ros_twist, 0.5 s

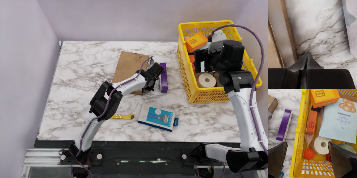R 366 -273 336, 87 11 -49, 20 -97 15, 81. L 403 -41 18, 49 -12 -86, -31 -95 -5, 0. Camera -131 38 983, 48 0 -88, 0 -100 0

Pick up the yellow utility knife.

right_twist: {linear: {x: -0.023, y: 0.049, z: -0.014}, angular: {x: 0.06, y: 0.11, z: -0.09}}
right_gripper: {position: 0.081}
left_twist: {linear: {x: -0.043, y: 0.081, z: 0.007}, angular: {x: -0.02, y: -0.01, z: -0.18}}
left_gripper: {position: 0.000}
